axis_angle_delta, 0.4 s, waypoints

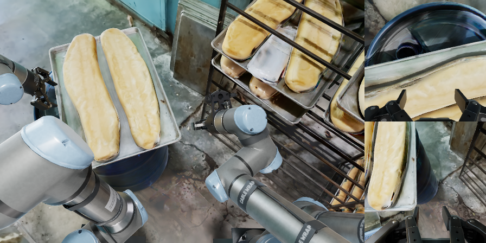R 424 -74 149, 33 35 -88, 30 -92 -26, 46. L 529 485 152, 16 -27 -95, 98 17 11, 88. Camera 42 -4 1005, 42 0 -91, 2 -100 1

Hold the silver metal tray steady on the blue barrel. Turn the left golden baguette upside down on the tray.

right position: 0.7 5.0 -5.1; rotation: 0.60 0.27 0.76 4.8; gripper: 4.0
left position: 3.1 3.0 -4.8; rotation: -0.40 0.27 0.88 17.8
